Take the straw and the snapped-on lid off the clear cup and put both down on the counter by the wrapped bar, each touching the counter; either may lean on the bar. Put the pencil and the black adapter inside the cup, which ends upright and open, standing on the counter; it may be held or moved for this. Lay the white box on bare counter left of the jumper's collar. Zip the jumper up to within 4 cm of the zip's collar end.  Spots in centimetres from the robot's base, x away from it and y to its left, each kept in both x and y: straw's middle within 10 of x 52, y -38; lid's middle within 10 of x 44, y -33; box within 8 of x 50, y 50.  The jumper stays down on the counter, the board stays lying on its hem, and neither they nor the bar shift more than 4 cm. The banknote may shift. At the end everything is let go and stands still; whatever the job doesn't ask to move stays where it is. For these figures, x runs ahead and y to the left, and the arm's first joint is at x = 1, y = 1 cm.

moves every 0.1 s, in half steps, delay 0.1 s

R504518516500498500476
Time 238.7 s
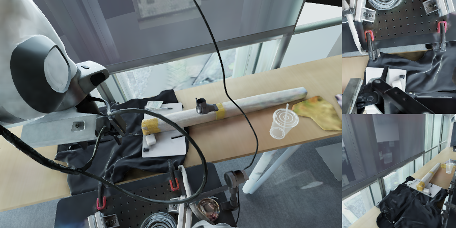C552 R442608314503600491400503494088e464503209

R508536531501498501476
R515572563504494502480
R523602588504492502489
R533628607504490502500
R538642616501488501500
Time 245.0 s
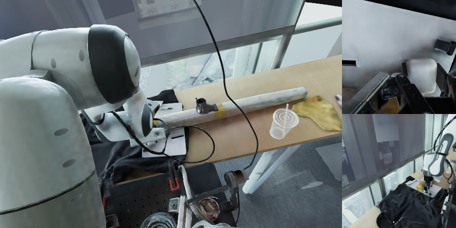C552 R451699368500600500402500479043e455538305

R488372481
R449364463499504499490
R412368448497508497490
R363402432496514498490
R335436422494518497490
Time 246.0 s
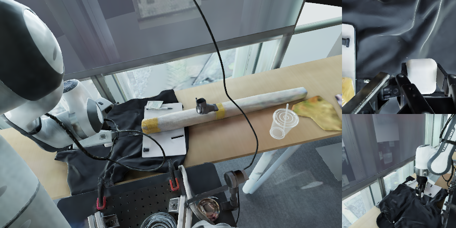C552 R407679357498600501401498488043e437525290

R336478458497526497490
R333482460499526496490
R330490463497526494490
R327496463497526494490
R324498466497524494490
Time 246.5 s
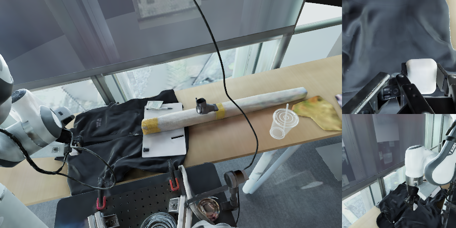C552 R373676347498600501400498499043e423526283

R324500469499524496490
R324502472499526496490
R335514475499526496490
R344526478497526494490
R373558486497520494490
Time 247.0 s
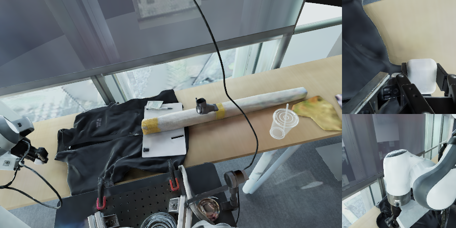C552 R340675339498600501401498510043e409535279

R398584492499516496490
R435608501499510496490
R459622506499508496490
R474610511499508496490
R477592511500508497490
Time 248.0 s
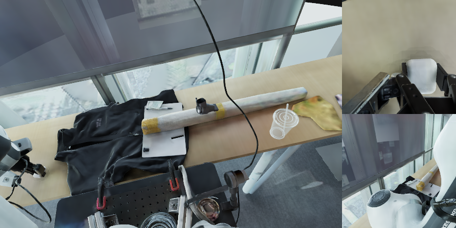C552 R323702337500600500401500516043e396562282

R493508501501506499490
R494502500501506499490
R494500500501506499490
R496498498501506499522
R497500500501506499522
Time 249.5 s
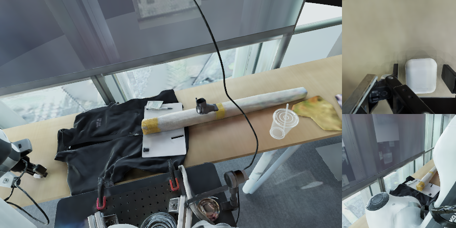C552 R322704337500600500402500518065e395563281

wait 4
R500474500
R501450499
R506404500
R513362499
R547342505499508499470
R580338509499518499470
R634378525497544497473
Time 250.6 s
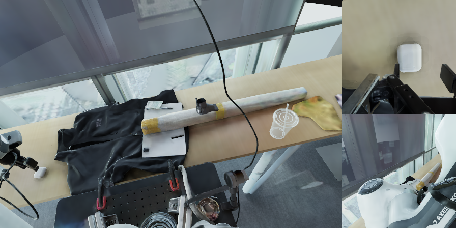C552 R320688340499600501402499520057e397555280

R675422535497564497483
R701462543497576497492
R710484546499580499500
R704492549501582501500
R697492547501582501500
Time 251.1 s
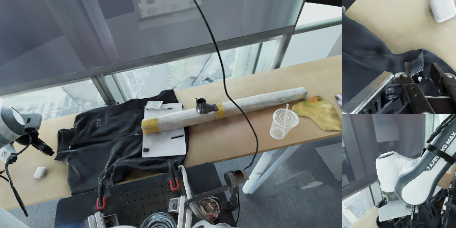C552 R349678352502600499418502557035e407539281

R688488547503582503500
R684486548503582503500
R681486548503582503500
R680486550503584503500
R678492551503582503500
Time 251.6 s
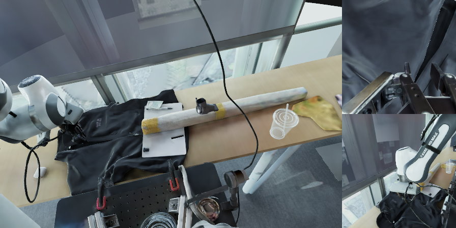C552 R384679365502600498458502591035e416535286

R676498551504580502500
R663512544504556502500
R649524538504532502500
R621534528504514502500
R601542522504504502500
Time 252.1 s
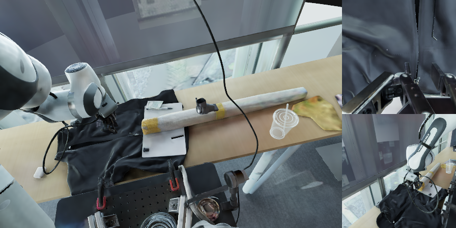C552 R416680376501600498496502600035e425534293

R568536516
R542530512504496504500
R517518509504496504500
R501508507504494504500
R496502507506494503500
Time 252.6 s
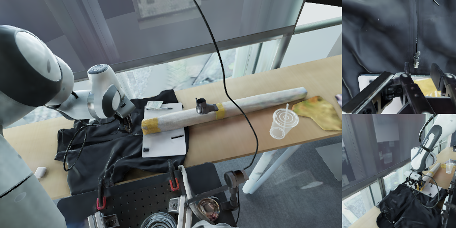C552 R429686378501600498499502600035e430537298

R493500507506494503500
R497500506504496502500
R498502504
hold
hold
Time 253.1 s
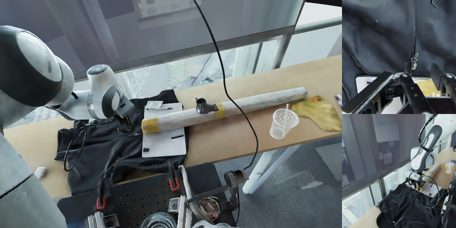C552 R428686379501600499498501600035e430538298

hold
hold
hold
hold
R500498497
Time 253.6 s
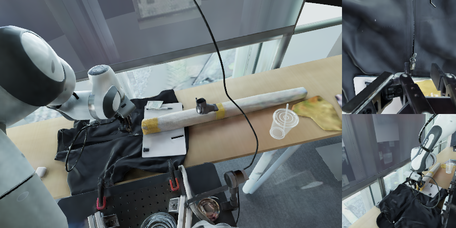C552 R429686379500600500497500600035e430538298

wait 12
R497516497
R496536496
R496550496
R494562497
R497564500
R498558507
R498550513
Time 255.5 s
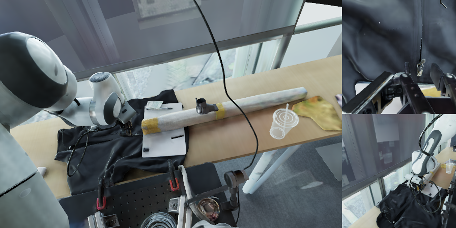C552 R428692376501600500497500600035e429541300

R497542517
R495532518
R495526518
R495520518
R494518517
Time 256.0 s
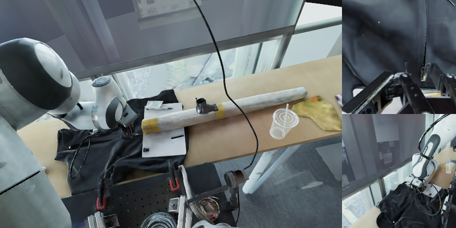C552 R429696376502600500497500600035e429544301

R494518517500498503465
R495518515500498503465
R497518514500498503468
R498514510500500503477
R500508506499500501486
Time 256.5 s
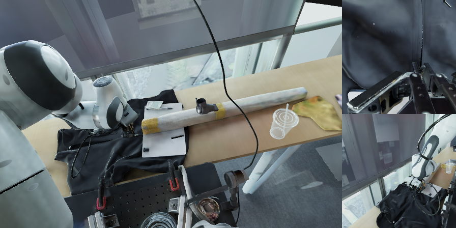C552 R428698378500600500497500600012e429545302

R499502501500498500489
R500498500500498500489
R500496497500498500489
R500496497
R500496497
R500496497
R500496497
R500496497
R500496497
R500496497
R500496497
R500496497
R500496497
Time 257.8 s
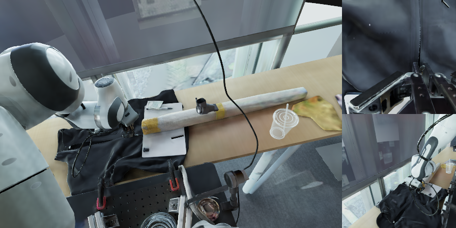C552 R428699379500600500497500600011e430546303

R500496497
R500496497
R500496497
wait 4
R483500494
R465500492
R446500490
R432500487
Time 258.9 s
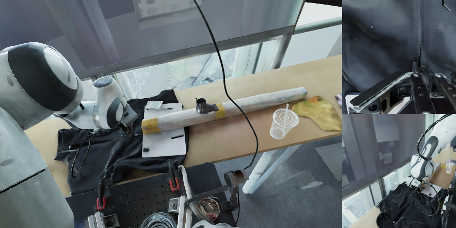C552 R426698378500600500496500600011e429546302

R410500484
R393500483
R377500481
R367500483
R365502485
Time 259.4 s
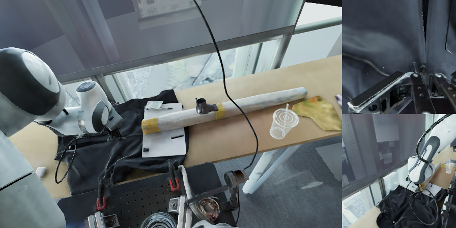C552 R410698374499600500495500600012e422546298

R364504488
R367508491499506496490
R369512492499506496490
R369516492499506496490
R370518494500506494490
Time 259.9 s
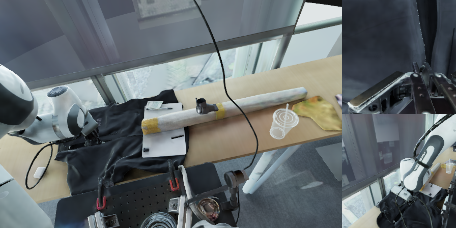C552 R386696369498600500494500600012e413547293

R377516496500506494490
R387516497500506494490
R395516500500506494490
R401516500500506494490
R405514502500506494490
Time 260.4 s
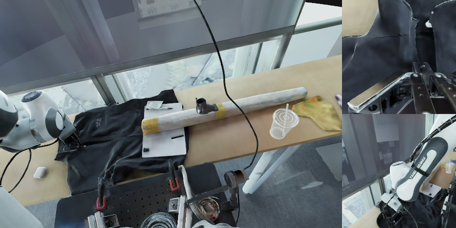C552 R365695365497600499494500600012e406552288

R407514501502506493490
R408514499502506493490
R410516498502506493490
R425518502502506493490
R440520504502506493490
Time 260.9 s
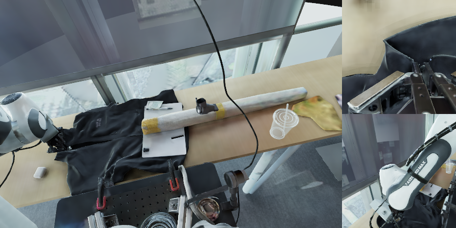C552 R348694363497600499494501600012e401556285

R464522509502508493490
R481522512503508494490
R493522513503508494523
R498522513503508494523
R498522513503508494523
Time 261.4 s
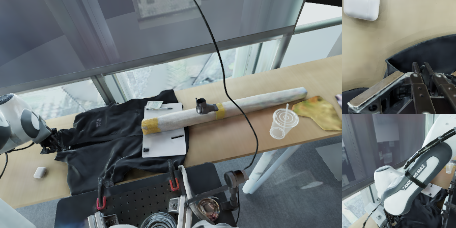C552 R343694362497600499494501600016e399559285

R500522511502508493514
R500520511502508493506
R500514508502508496500
R497506506501508499500
R499500501501506499500
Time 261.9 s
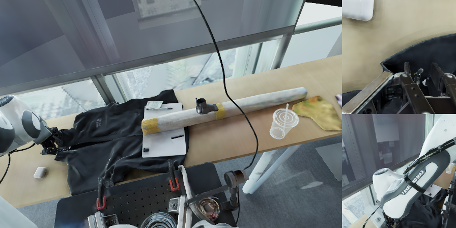C552 R343697363500600500495500600035e399562285

R500496500
R501496499
R503496497
R503496497
R503498497
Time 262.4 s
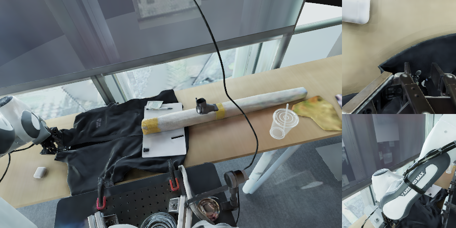C552 R342697364501600500497500600035e398563285

R503498497
R502498496
R503498497
R503498497
R503498497
R503498497
R503498497
R503498497
R503498497
R502496496
R500496497
R500496497
R500496497
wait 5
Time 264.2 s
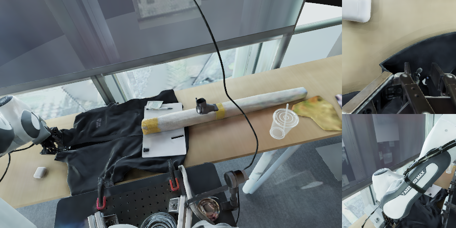C552 R343696363501600500497500600035e398562285

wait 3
R500476503
R501452501
R510408504
R521372502
R569368509496504493510
R613376511495510489510
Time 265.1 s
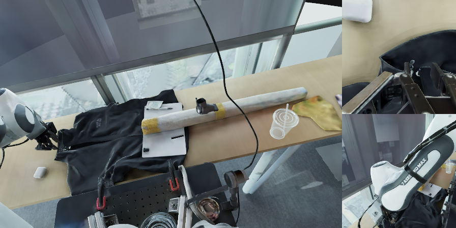C552 R343685365500600501497499600036e400555284

R662410520493514481507
R692440525493516479500
R704462529493518479500
R706472531493518479500
R701472535493518479500
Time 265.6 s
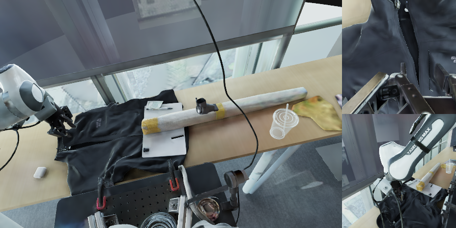C552 R377670372513599498507502600045e409539283

R697470536493518479500
R691466539495518480500
R690464540495518480500
R689464541495518480500
R688464544495518480500
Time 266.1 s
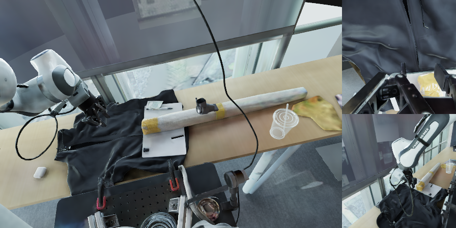C552 R412666378525596492519503598045e416535287

R687464548496518482500
R687464551496518482500
R687466554496516479500
R687468557496516479500
R687472560496516476500
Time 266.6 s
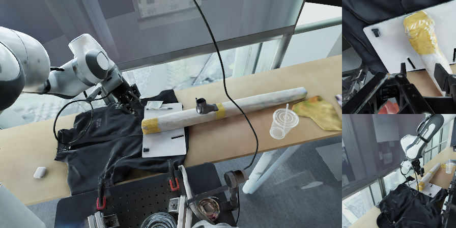C552 R453659384536592484533503594045e425535293

R688476564496516476500
R688482558495514474500
R688486553495512474500
R683490541492506472500
R677492533491498470500
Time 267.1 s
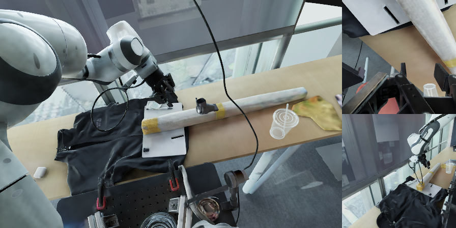C552 R487655387545587477543502590045e433539300

R672494521489494469500
R669496516489492469500
R670496510491490470500
R672498510492490472500
R675498507492488472500
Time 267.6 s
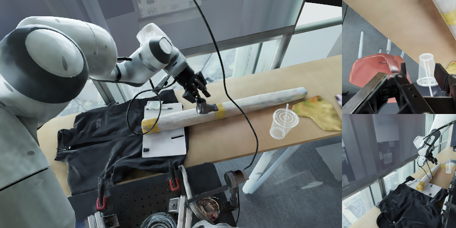C552 R520654383558576471544502590045e439546306

R677498506492488472500
R677500506491488470500
R675500504491488470500
R667500510489488471500
R660500514491486473500
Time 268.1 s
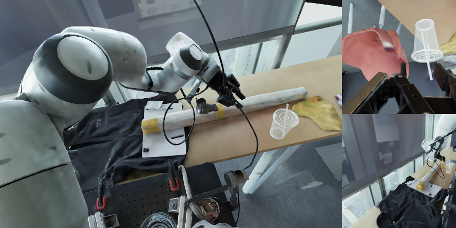C552 R553653376569564467542501591045e447554311

R637500522492486477500
R615500525493488479500
R581500533495488483500
R557500540496488487500
R531500545497488491500
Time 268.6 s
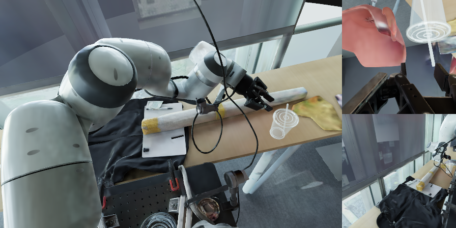C552 R576653371576555465541500591045e455562315

R516500548499490493500
R509500547499490496500
R507500545499490496500
R506500541499490496500
R508502540499492496500
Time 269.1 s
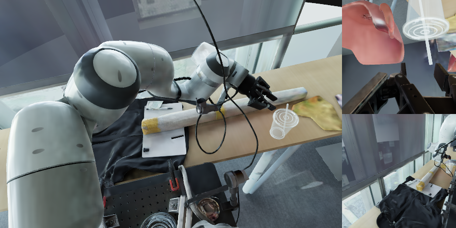C552 R578652372578553466540500592045e456564315

R505502537499492496500
R505502531500494497500
R502500520
R501498510
R500496503
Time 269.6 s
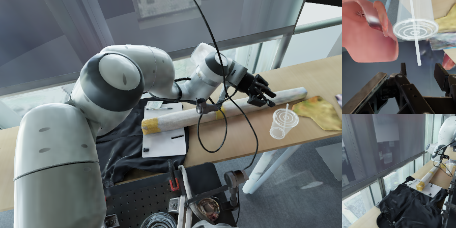C552 R579653376580551469536500593045e457567316

R499496499
R497498497
R496500496
R496500496
R496500496
R496500496
R496500496
R496500496
R496500496
R496500496
R496500496
R496500496
R496500496
R494500497
R494502497
R494502497
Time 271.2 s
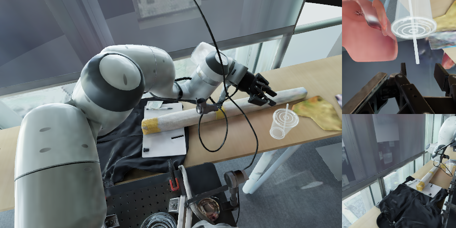C552 R580652377580551469536500593045e457567316

R493502498
R494504500
R496502501
hold
hold
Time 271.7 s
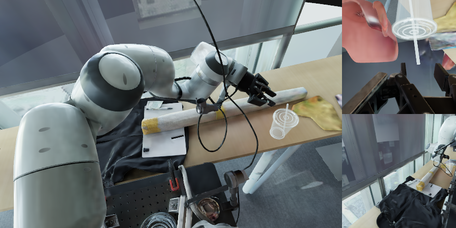C552 R579653377580552469536500593045e457567316

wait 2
Re480524502
Re463548505
R504496502e449574504
R508494506497496491500e442598503
R510500507497494489500e445614500
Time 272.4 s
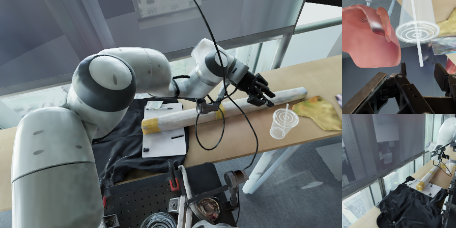C552 R578653376577556468539500592045e453570316

R510504507496494490500e459604498
R510502507497496491500
R508500506
R505498509
R503496509503502506500
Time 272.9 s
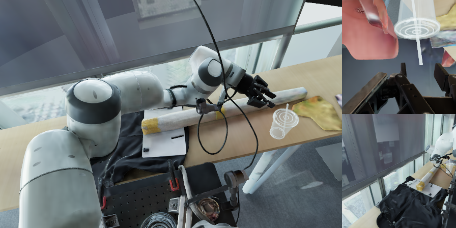C552 R579653375582549468536500593045e446585315

R498494507504502507500
R496498504504502507500
R494504500503502506500
R494506497501502507500
R493506498500502506500
